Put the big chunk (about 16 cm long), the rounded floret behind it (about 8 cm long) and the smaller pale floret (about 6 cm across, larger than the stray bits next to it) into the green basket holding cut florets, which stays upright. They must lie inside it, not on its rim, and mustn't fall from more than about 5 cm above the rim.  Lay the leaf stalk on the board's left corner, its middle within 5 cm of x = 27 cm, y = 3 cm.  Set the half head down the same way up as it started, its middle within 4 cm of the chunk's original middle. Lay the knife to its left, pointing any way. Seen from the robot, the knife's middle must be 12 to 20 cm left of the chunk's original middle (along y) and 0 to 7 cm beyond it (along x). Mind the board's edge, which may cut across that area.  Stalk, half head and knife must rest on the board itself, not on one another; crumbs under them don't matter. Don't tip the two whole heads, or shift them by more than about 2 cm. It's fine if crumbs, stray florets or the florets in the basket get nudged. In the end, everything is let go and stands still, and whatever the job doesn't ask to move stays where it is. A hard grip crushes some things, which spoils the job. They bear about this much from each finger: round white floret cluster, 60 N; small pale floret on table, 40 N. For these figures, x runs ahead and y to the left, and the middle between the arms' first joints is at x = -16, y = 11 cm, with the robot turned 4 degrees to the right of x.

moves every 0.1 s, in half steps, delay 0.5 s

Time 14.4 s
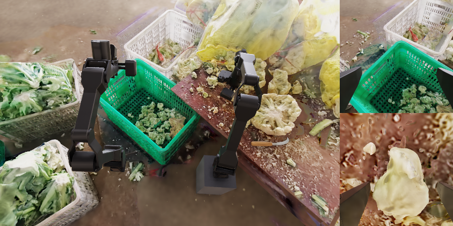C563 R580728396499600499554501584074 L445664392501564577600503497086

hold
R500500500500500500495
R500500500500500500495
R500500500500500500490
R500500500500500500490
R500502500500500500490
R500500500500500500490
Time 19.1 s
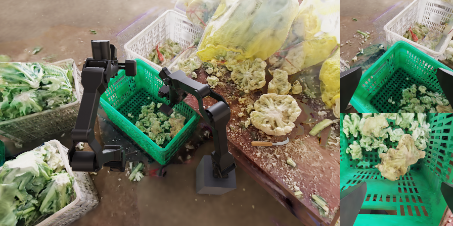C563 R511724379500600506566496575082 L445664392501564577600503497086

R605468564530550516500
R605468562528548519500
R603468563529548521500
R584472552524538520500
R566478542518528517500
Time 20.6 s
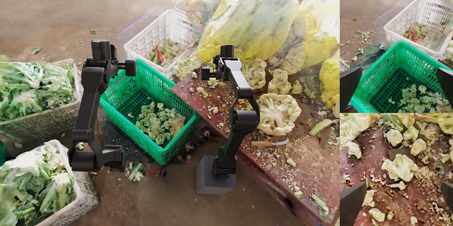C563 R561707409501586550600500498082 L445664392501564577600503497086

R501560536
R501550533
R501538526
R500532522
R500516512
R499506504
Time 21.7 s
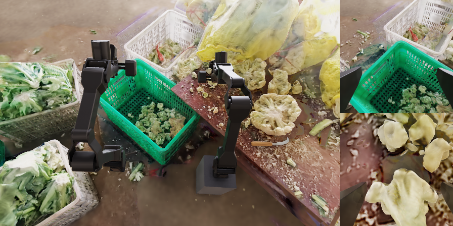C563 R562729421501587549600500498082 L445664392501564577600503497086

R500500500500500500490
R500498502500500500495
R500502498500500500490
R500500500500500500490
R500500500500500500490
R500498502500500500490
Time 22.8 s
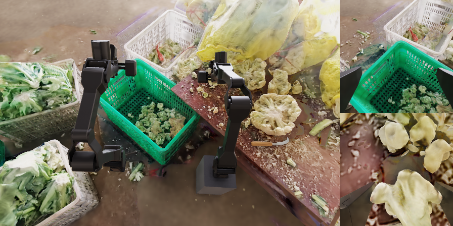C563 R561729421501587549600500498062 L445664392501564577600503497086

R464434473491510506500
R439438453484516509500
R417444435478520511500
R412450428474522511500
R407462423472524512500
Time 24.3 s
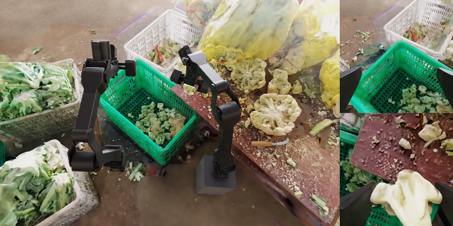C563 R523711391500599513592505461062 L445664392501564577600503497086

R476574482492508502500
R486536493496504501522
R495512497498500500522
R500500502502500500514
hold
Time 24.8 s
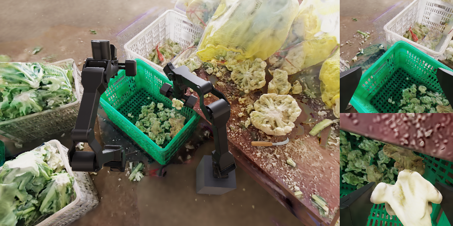C563 R510733380501600500586499450062 L445664392501564577600503497086

hold
hold
hold
hold
R522484487500506498495
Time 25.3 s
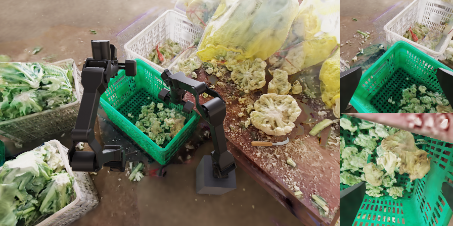C563 R509737378500600499585499448084 L445664392501564577600503497086

R542470475499512496495
R571458459500522490490
R590454451500528488490
R601456447502532487490
R603462446501534485490
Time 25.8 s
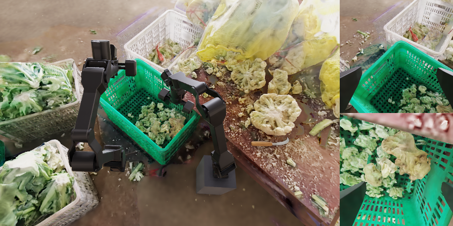C563 R510736378500600499585499447080 L445664392501564577600503497086

R605470446503534485490
R605474446503532485491
R607476445505532485493
R608478447505532487500
R608478447505532487505
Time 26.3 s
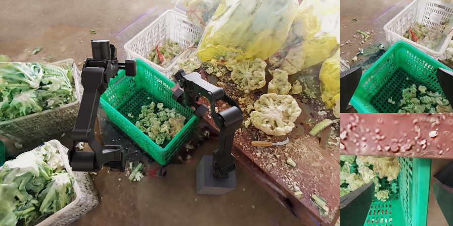C563 R531725367510600499569492429053 L445664392501564577600503497086

R606476448507532486500
R605476444507532484500
R605476442509532484500
R604476438509532486500
R601476436509532486500
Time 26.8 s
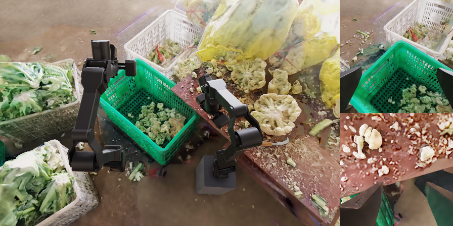C563 R558718354521598499545489411043 L445664392501564577600503497086

R599476433511530485500
R594476430511528485500
R574482442510524488500
R556486454506518491500
R528494478503508495500
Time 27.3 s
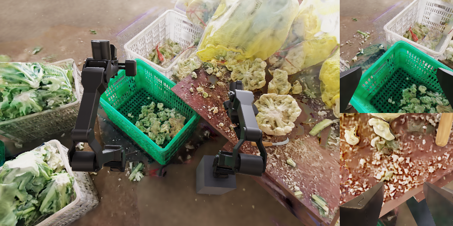C563 R584711339533594498517492402043 L445664392501564577600503497086

R509498492
hold
hold
hold
hold
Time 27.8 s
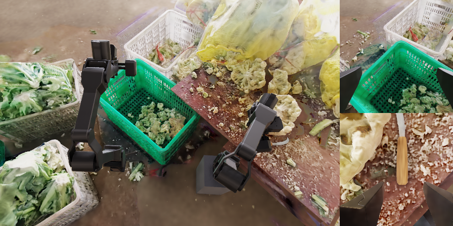C563 R601707326541591498499499400043 L445664392501564577600503497086

R505526495512500510496
R511552492524498518500
R516568497524498518500
R519568502519496512500
R519560502507500507500
R515550505
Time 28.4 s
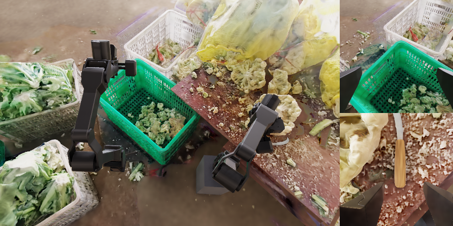C563 R601710325538593503498504400039 L445664392501564577600503497086

R511534506
R509526504
R509522502
R509522502
R504512501
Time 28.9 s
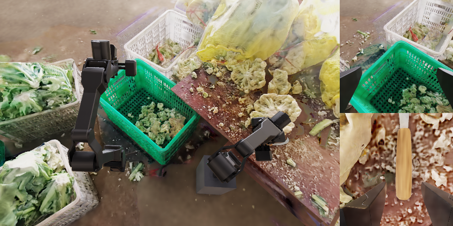C563 R605725326530595513499514401038 L445664392501564577600503497086

R500504500
hold
hold
R500500500502500500462
R500500500502500500462
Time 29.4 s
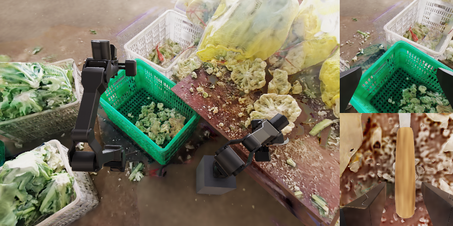C563 R607729326530595513499514401038 L445664392501564577600503497086

R500502500500500500477
R500500500500500500483
R500500500500500500484
R500502500500500500483
R500478482
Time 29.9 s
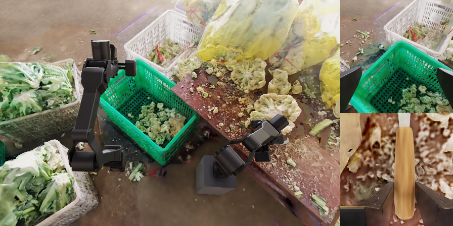C563 R607729326530594514499515401018 L445664392501564577600503497086

R501452465
R499422474500496500490
R495406487498492500490
R495384503498490500490
R490372510496488501490
R479374527495474503490
R469384537493464506490
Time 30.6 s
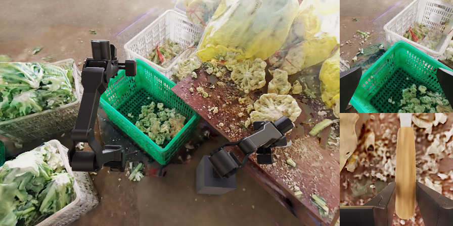C563 R607719321529595513500514401018 L445664392501564577600503497086

R467420539493462506490
R470454533495468505490
R463482538495460505490
R454490546495452505490
R441510553493442506490
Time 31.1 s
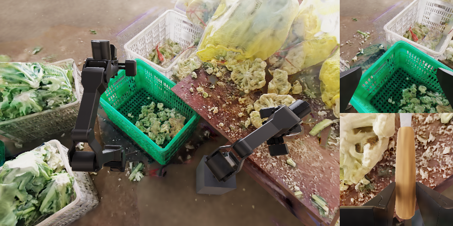C563 R603691326524596514517510402018 L445664392501564577600503497086

R434524556495436507490
R428544556497430507490
R427552554499430506490
R427560554503430505490
R427560554505432505490
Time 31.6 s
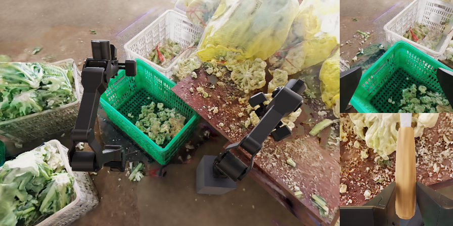C563 R593686337513598517552507415018 L445664392501564577600503497086

R425562554507432505490
R425562552509432504490
R425562552513432503490
R425560552515432503490
R434558548515440501490
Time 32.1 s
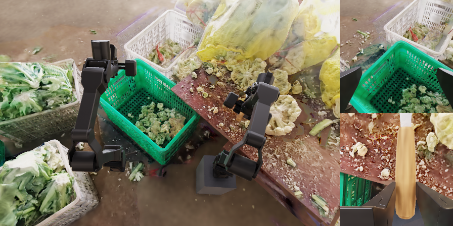C563 R573701352495598520593512465018 L445664392501564577600503497086

R443560540515448501490
R466560525510470500490
R484562511504486501490
R497548505
R500532502
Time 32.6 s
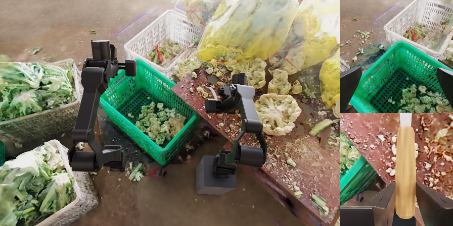C563 R557715364480595523597516517018 L445664392501564577600503497086

R500514502
R498504500
R498498500
hold
hold
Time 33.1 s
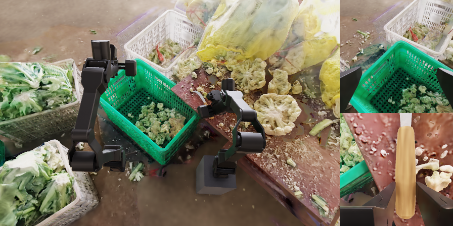C563 R552728367476594523594516531018 L445664392501564577600503497086

hold
R500500500500500500517
R500500502500500500518
R500500500500500500516
hold
R505472493
R510442490
R518420490500502498500
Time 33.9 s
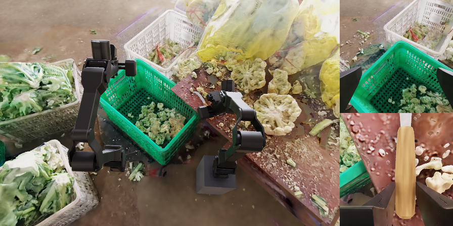C563 R552729367476594524594516532036 L445664392501564577600503497086

R523416491500504498500
R549424508499516496540
R570438522498528492540
R594452540498538488540
R606462548497544486518
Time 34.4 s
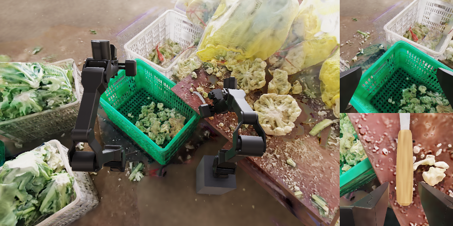C563 R554717366477594523594516531032 L445664392501564577600503497086

R615466552502548487506
R613466554503548487500
R613466553505548487500
R613466553506548489500
R615464552510548488500
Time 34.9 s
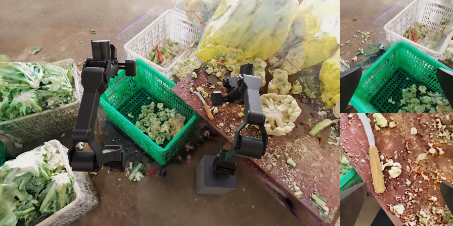C563 R572704373490596526599509507087 L445664392501564577600503497086

R613464553512548487500
R611464553514546489500
R613466553516546489500
R612466551518544490500
R612466551518544490500
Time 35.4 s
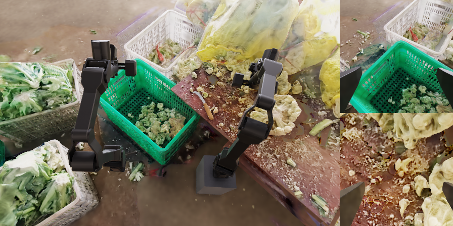C563 R604696387515594531593498462086 L445664392501564577600503497086

R590470543517536492500
R570476533515528493500
R534490518508514498500
R511498506
hold
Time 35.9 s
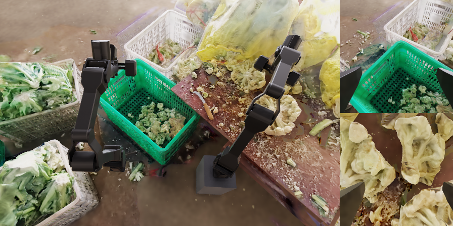C563 R629688399534587534573498432086 L445664392501564577600503497086

hold
hold
hold
R512526510
R524552520
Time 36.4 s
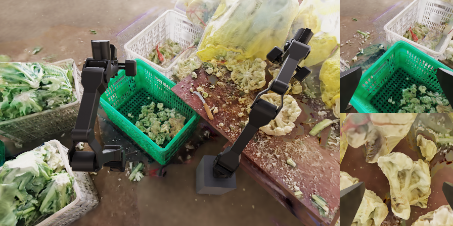C563 R638686403541584534564500423086 L445664392501564577600503497086

R530568527
R532568528498498500500
R530556525
R525548521
R523534512
R522526506
R532514498502502498500
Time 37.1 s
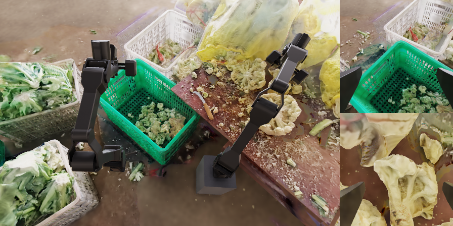C563 R643699408541585534564500423086 L445664392501564577600503497086

R542504494505504495500
R547498490507506493500
R547502492506508491500
R547502488506508491500
R546502485505508493500
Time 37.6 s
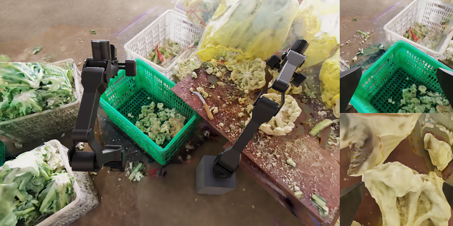C563 R650706410541584535564500423086 L445664392501564577600503497086

R546504474503510495500
R543504471501510496500
R538504466500510498500
R533504463498510500500
R528506459496510503500
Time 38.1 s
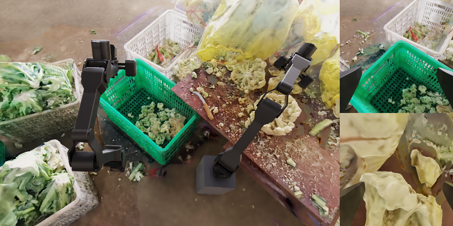C563 R660706409549579538560501420086 L445664392501564577600503497086

R528506456495510505500
R514508471495506505500
R505508487
R500478500503500495500
R501450506508498490500
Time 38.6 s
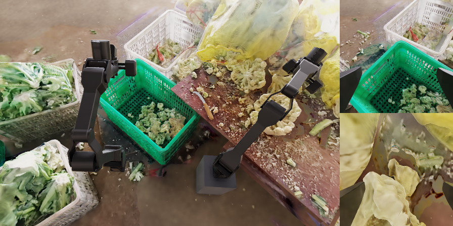C563 R669705400553578534553501415086 L445664392501564577600503497086

R498450498514500499500
R494460491518502509500
R484484473527504531500
R476498462532504547500
R470502455534506556500
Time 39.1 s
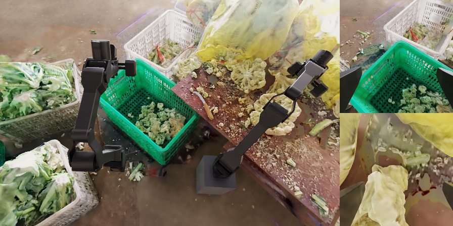C563 R671700398554577534552501414086 L445664392501564577600503497086

R470500453532506559500
R474500462526506550500
R479498469523504540500
R489500486510502520500
R495500497504500507500
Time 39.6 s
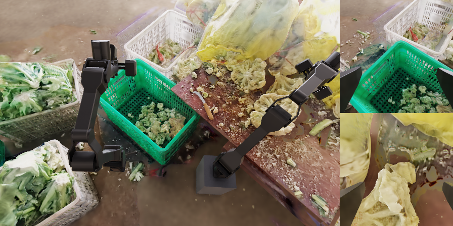C563 R667697391535580549543533416086 L445664392501564577600503497086

hold
hold
hold
hold
R504520520502502502500
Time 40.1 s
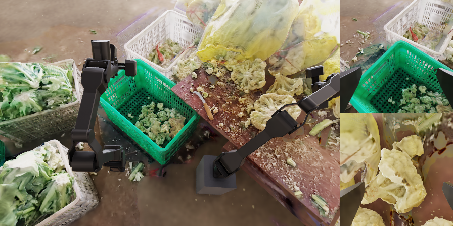C563 R663696385515579560527555421086 L445664392501564577600503497086

R508538541504504501500
R512556557504504501500
R512560561502504502500
R515556554502504502500
R514554548
R512544540
R510536531
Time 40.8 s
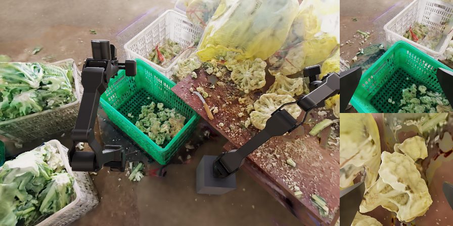C563 R665705393515577562525557422086 L445664392501564577600503497086

R507530523
R504526522
R497524515
R490520512
R493514506
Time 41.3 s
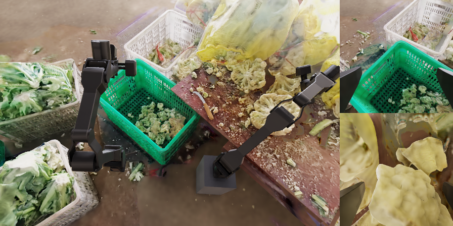C563 R667715403516577562524558422086 L445664392501564577600503497086

R496510501
R498506500
R496506501
R498506498
R498504500
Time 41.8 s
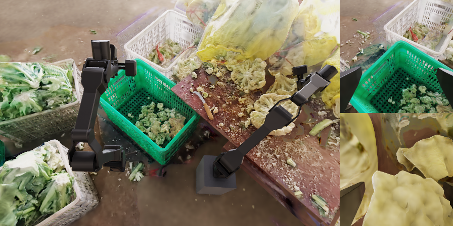C563 R667720406517576562524558422086 L445664392501564577600503497086

R498504500
hold
hold
hold
hold
R500502500500500500460
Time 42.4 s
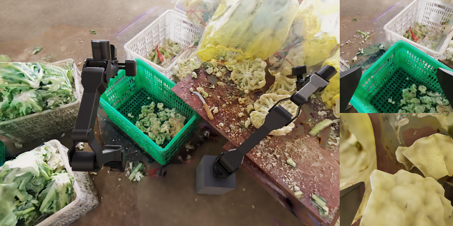C563 R667720406516577562524558422086 L445664392501564577600503497086

R500502500500500500460
R500502498500500500460
R502504498500500502460
R500502500500500502460
hold
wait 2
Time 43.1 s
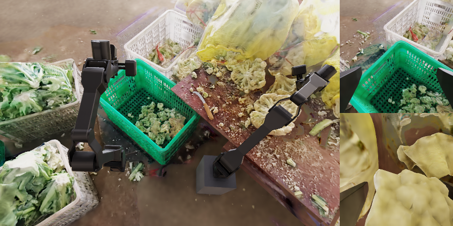C563 R667720407517576563524559423079 L445664392501564577600503497086

R500484498502500498490
R500462498505502495490
R500454500505502495490
R502448502507502493460
R503456504507500493460
R503472504505500497460
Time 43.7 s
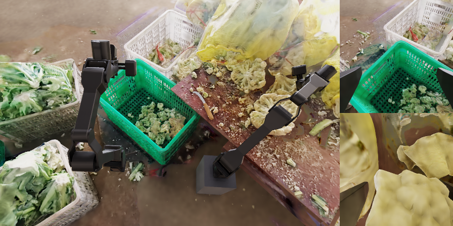C563 R666719406516576563524559422078 L445664392501564577600503497086

R503482504504500497460
R503484504
R504486501
R505484503
R503486504
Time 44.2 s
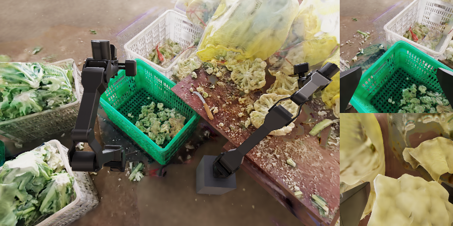C563 R666714406518575563524559423074 L445664392501564577600503497086

R500492502
hold
hold
R500500498500500500460
R500498500500500500460
